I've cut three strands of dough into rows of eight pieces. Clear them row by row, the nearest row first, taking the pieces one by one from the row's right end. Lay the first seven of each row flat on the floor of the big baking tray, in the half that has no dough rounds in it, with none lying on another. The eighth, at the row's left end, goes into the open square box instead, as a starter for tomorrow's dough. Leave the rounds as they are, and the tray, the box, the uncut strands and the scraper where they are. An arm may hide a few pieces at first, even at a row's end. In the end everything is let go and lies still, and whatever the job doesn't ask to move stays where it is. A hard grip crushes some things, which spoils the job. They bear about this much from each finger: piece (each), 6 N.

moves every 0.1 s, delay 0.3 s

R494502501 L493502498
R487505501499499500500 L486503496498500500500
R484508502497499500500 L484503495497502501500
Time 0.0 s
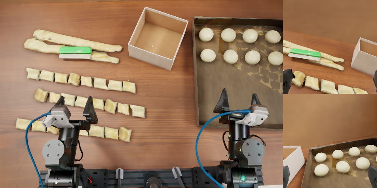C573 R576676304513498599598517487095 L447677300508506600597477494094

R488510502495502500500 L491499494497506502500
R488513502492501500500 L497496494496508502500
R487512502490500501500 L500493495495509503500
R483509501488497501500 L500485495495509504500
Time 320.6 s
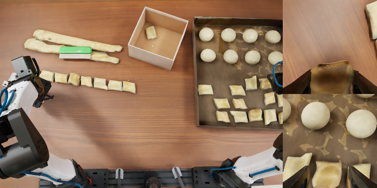C573 R625708329490577564599504512048 L398715318465592517540498592044

L498498502
L498498501
L498499501
hold
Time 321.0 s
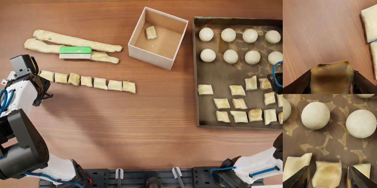C573 R625708329490577564599504512048 L398714319464591519539497592044

hold
hold
hold
L508498501
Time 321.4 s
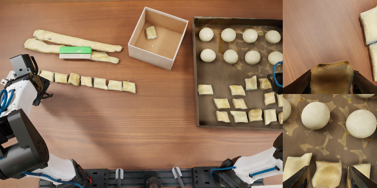C573 R625708329490577564599504512048 L397713320463591519539496592044

L517496503500501500500
L529493505500504500500
L538492505499506499500
L541492504498509499500
L542492504498510499500
L542492506498512500500
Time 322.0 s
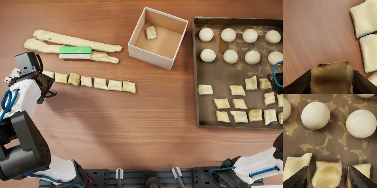C573 R625708329490577564599504512048 L404711322463590522542495591044

L541491507498514500500
L541491508498516500500
L541490509498518500500
L541491510497520500500
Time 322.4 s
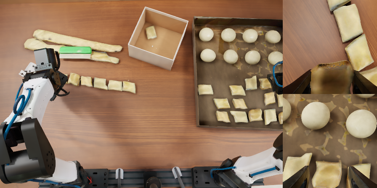C573 R625708329490577564599504512048 L416708324466591525552496585044

L542491510497522500500
L543491511497524500500
L544492510496525499500
L544493511496526499500
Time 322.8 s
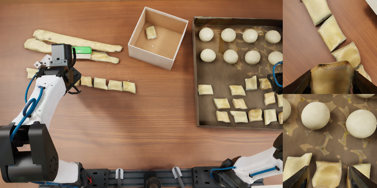C573 R625708329490577564599504512048 L429704328470591531566496575044

L545495512495527499500
L546498511494527499500
L546502510493527500500
L546506508492527500500
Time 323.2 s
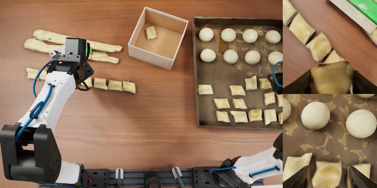C573 R625708329490577564599504512048 L442698333477590538581496558044

L546507508492527501500
L547506509493527501500
L547505509493526501500
L547506508493526501500
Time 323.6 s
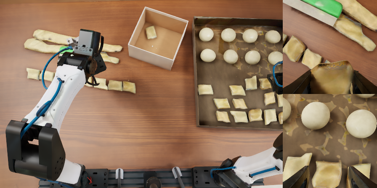C573 R625708329490577564599504512048 L455693338487590542593497537044

L547506508493525501500
L546507509493524501500
L546507510493524501500
L546508511493523501500
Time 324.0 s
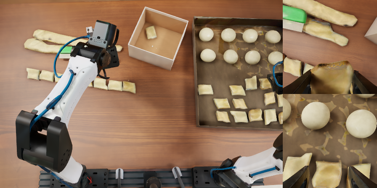C573 R625708329490577564599504512048 L471689343496590543599499511044

L546508511494523501500
L545510513494522501500
L545512514494522501500
L543515517494521501500
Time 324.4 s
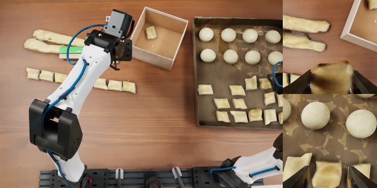C573 R625708329490577564599504512048 L482686348503591542600500494044

L542518518493520501500
L540520520493516501500
L538522523494513501500
L533530522495510500500
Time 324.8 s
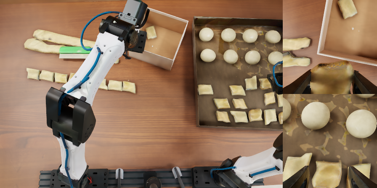C573 R625708329490577564599504512048 L494684356509591541597501477044

L528537521495507500500
L521548516494506500500
L518555514494505500500
L515556512494505500500
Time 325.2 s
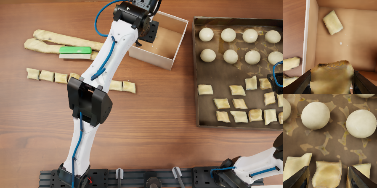C573 R625708329490577564599504512048 L504686367512591539595502468044

L514553515496504500500
L509553505493504501500
L503552496491504502500
L501549491489504503500
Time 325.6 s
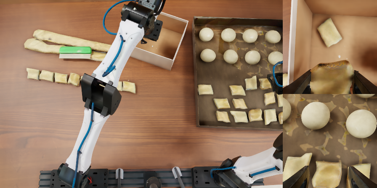C573 R625708329490577564599504512048 L508696373512591540595501467044

L500542490490504502500
L499538486491504502500
L498534483491504501500
L497526480491504502500
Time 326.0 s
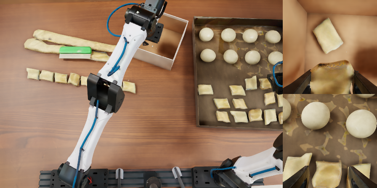C573 R625708329490577564599504512048 L509704374511592538594502467044

L501503489497504499500
L505490498501503496500
L504492498501503497500
L504500495499503498500
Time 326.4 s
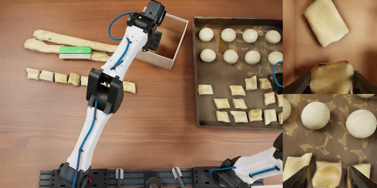C573 R625708329490577564599504512048 L508715372508595531594503466044

L504505494497503498500
L504505495497503498500
L504504495497503498500
L504504495497503498500
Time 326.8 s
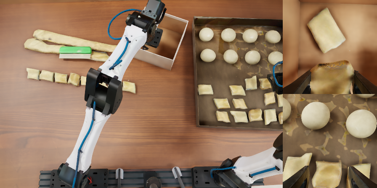C573 R625708329490577563599504512048 L509712374511593536594502466044

L504504495498503498500
L504504495498503499500
L504505494497503499500
L502505493497503499500
L501505495497502500500
L500504496
L500501498
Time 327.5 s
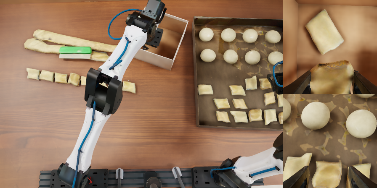C573 R625708329490577563599504512048 L509712374512592536594501465044

hold
hold
hold
hold
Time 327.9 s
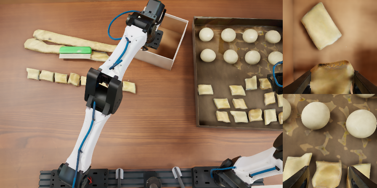C573 R625708329490577563599504512048 L509713372513593533593500464044

hold
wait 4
L499502500
L499503500
L506504502501500499500
